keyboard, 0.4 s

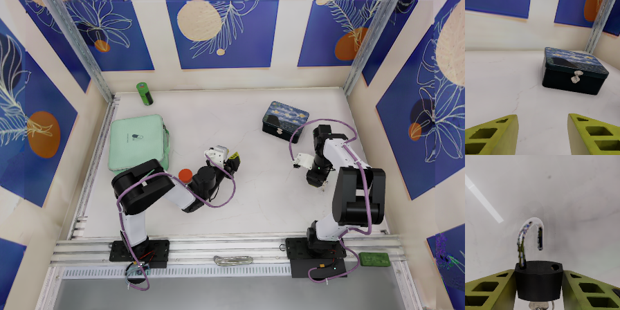R 299 897 432, 10 100 0, 50 -5 86, 31. L -22 827 507, 49 9 87, 86 -22 -46, 34. Camera 961, -2 86 52, 100 2 0

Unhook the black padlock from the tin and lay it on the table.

R> a23 f26 w7 x31
